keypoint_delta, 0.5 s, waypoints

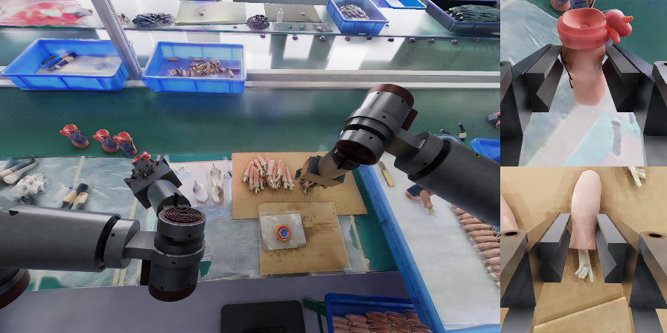R 205 559 299, 10 94 33, 95 1 -30, 19. L -270 486 293, -54 59 60, 74 -1 67, 31. Camera 563, 4 85 53, 100 -4 0

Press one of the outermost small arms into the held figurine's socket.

R501462499519501493482501504 L500500500477500479523500521
